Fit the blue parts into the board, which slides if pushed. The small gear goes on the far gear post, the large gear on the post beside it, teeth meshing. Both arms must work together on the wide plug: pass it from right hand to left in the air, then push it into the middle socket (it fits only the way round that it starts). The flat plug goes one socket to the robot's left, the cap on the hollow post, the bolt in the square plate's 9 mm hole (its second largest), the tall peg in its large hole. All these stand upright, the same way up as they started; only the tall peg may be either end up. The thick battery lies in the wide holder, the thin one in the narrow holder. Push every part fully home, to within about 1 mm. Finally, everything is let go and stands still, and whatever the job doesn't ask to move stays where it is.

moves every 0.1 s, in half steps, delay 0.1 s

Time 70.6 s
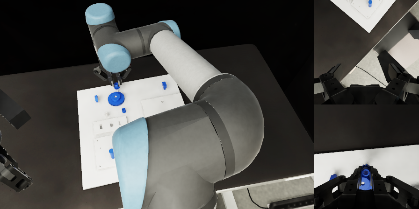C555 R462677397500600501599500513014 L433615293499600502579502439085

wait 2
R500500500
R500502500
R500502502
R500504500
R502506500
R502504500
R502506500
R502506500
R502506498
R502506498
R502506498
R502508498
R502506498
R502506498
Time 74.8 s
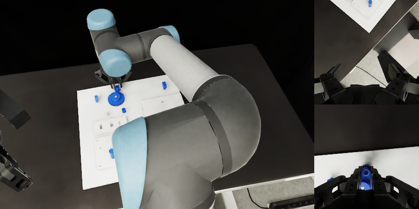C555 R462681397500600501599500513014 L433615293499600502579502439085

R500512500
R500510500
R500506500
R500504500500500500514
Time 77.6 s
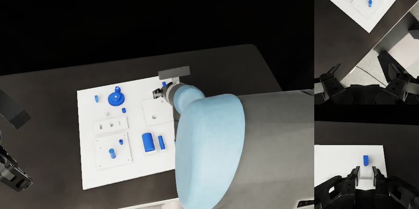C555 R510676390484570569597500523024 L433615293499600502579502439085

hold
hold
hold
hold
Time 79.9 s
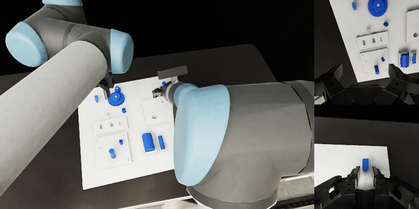C555 R508683397481571568596500527024 L454648360503598480600498505085

L532558607490468501500
L524546583492474501500
L515532554494484499500
L509520533496490500500
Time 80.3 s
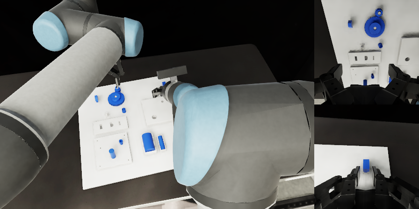C555 R508683397481571568596500527024 L458656375505597476598500520085

L504512516498494500500
L501506508
L500504504
L498504502
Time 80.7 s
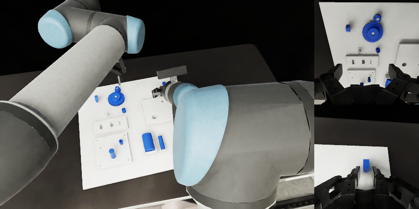C555 R508683397481571568596500527024 L459657377506597475597500523085

hold
hold
hold
hold
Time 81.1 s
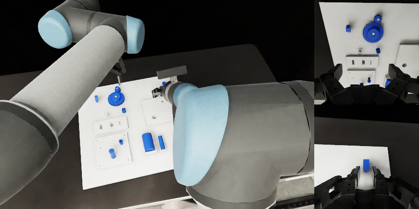C555 R508683397481571568596500527024 L459658378506597475597500523085

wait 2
R502500500500500500476
R502500500500500500476
R502500500500500500476
R502500500500500500478
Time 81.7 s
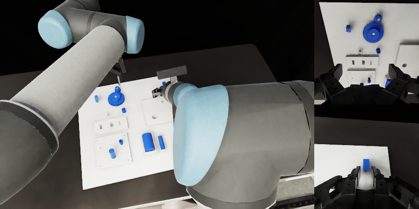C555 R508683397481571568596500527017 L459658378506597475597500523085

R502500500500500500489
R500500500500500500489
R500490500500500500489
R500480500
R495458493
R489438489
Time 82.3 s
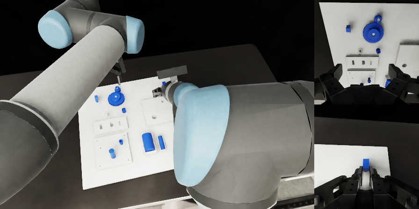C555 R508682397481571568596500527011 L459658378506597475597500523085

R465422467 L510498501500500500460
R443410444502502500490 L520498504500500500460
R415414418 L541498508500500500460
R395422398502504500490 L561498512
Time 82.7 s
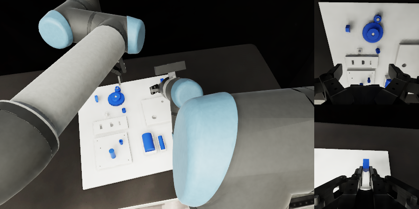C555 R505674394481571568596500527011 L460658378506597475597500523078

R386442387 L581498516500500500460
R382462385500506500490 L595498519500500500468
R397476398 L599500519498500500480
R413486416 L601500519498500500480
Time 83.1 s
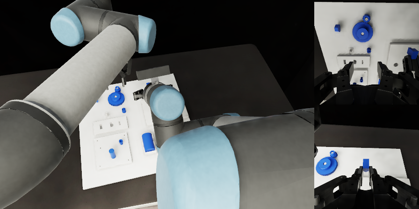C555 R492667381482571569597500525011 L468657379506597475597500523040

R441492442 L585500516498500500490
R461494464 L571500515
R478496480 L549500509
R487496489 L531502507
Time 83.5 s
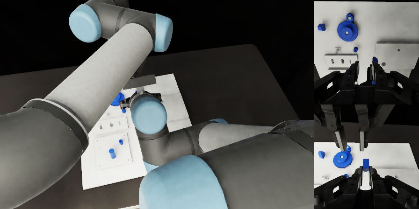C555 R485666374483571569597500524011 L477657381506597475597500523025

R493496493 L518502504
R494496495 L510502501
R496496498 L506502501
R496496500 L504502500
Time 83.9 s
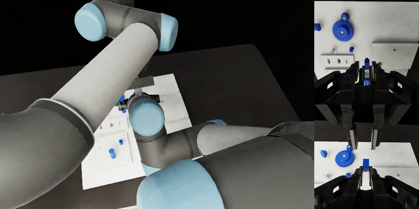C555 R484666373483571569597500524011 L481657382506597475597500523025

hold
hold
hold
hold
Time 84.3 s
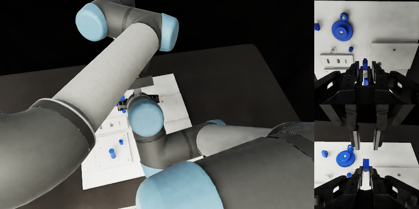C555 R483666372483571569597500524011 L481657382506596474597500523025

hold
L498504496
L499508494
L497520488
L498528484
L500534482
L501536484
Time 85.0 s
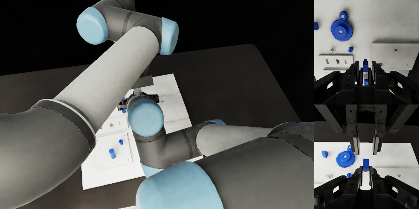C555 R483666372483571569597500524011 L481660381506596474597500523025

L503532488
L503526492
L502516498
L502510500
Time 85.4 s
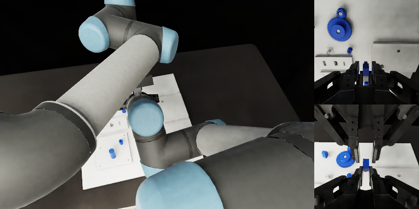C555 R483665372483571569597500524011 L482664379506596474597500523025

L500504502
hold
hold
hold
L500502500500500500475
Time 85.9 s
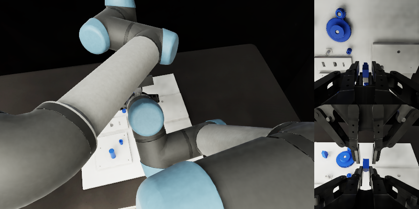C555 R483665373483571569597500524011 L482665380506596474597500523025

L500502500500500500475
L500502500500500500475
hold
L500500500500500500487
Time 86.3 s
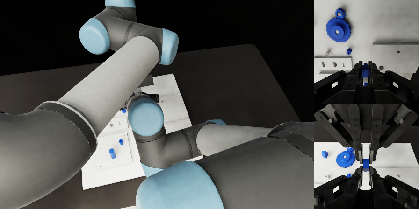C555 R483666373483571569597500524011 L482665380506596474597500523012

L500500500500500500489
L500500500500500500489
R500502500500500500514 L500500500500500500489
R500502500500500500512
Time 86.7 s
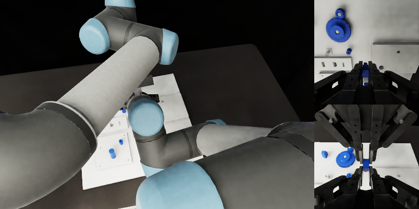C555 R483666373483571569597500524011 L482665380506596474597500523011

R500502500500500500512
R500502500500500500512
R503494492
R503486484
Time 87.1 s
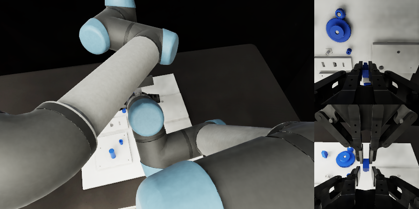C555 R483666373483571569597500524023 L482665380506596474597500523011

R509470471500500500540
R512456459500500500540
R535446453500500500540 L487500489
R555438451500500500540 L474500479
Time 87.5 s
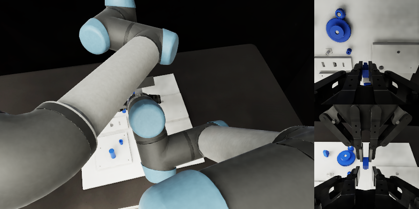C555 R484664371483571569597500524024 L482665380506596474597500523011

R592438458500500500540 L448500457
R624440465500500500533 L423496441
R653442472500500500522 L403508423
R673442476500500500520 L390520409
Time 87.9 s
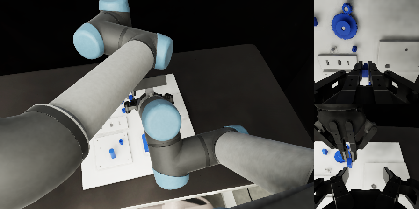C555 R494656365483571569597500524071 L477666375506596474597500523011

R677444480500500500507 L396546414
R674446482 L407568423
R648456484 L433572445
R622464485 L457570466
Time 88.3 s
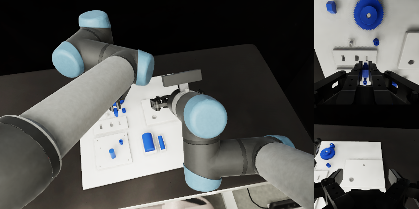C555 R514649363483571569597500524085 L465672365506596474597500523011

R581476490 L475550486
R549484491 L488530499
R527490494 L494516503
R513494495 L496506504
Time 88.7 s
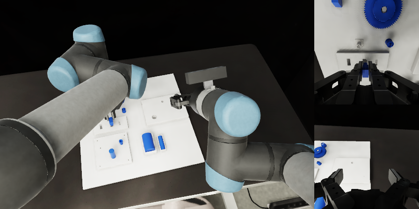C555 R525646362483570569597500524085 L461678362506596474597500523011

R506498497 L498502504
R502498496
hold
hold
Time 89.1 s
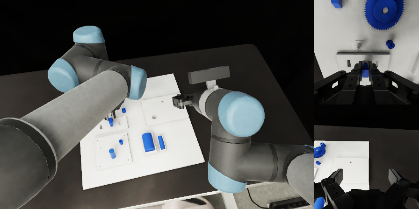C555 R527646362483571569597500524085 L461679362506596474597500523011

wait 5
L500502498
hold
L498504498
L498506496
L498506496
L498506496
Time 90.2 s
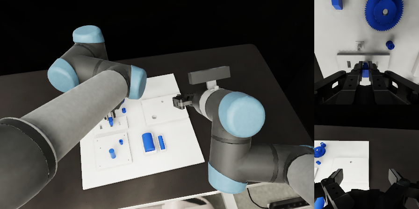C555 R527646362483571569597500524085 L460679363506597475597500523011

L498506496
L498506498
L498506498
L500506498
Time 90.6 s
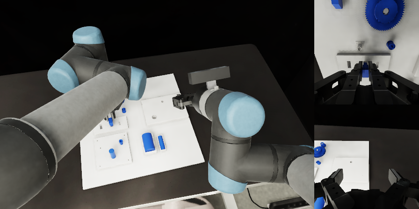C555 R527646362483571569597500524085 L460680362506597475597500523011

L500504500
L500504500
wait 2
L500504500
L500504500
L500504502
L500506502
L500504502
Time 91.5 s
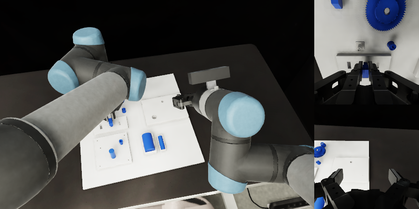C555 R527646362483571569597500524085 L460681362506597475597500523011

L502504500
hold
hold
hold
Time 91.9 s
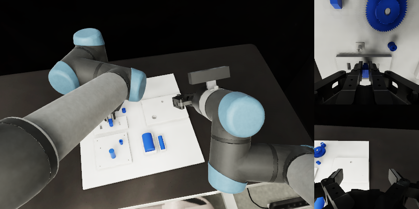C555 R527646362483571569597500524085 L460682362506596474597500523011

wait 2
L500502500
L500506498
L500510498
L500512498
L500510500
L500508500
L500506500
L500504500
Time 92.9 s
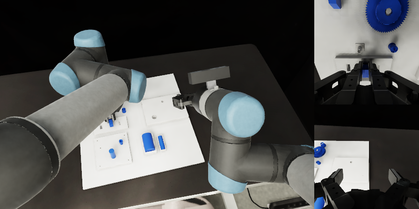C555 R527646362483571569597500524085 L460683362506596474597500523011

L500502500500500500514
L500500500500500500508
L500500500500500500508
L500500500500500500508
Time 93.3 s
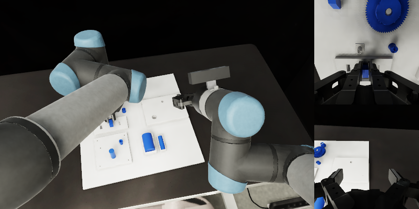C555 R527646362483571569597500524085 L460683363506596474597500523014

L502486504
L501470508
L507452513504500500506
L510436517508500503506
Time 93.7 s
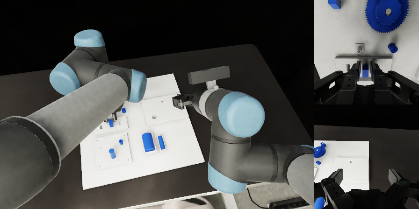C555 R527646362483571569597500524085 L460682363506596474597500523019

L529440533522500504506
L544452548533500507506
L557468562541500510500
L564482570547500510500
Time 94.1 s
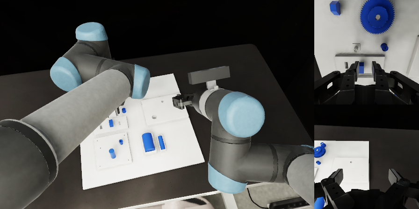C555 R527646362483571569597500524085 L462677365505598479597500523025

L551496557539500508500
L538506542529500507500
L524504526518500504500
L513502515510500501500
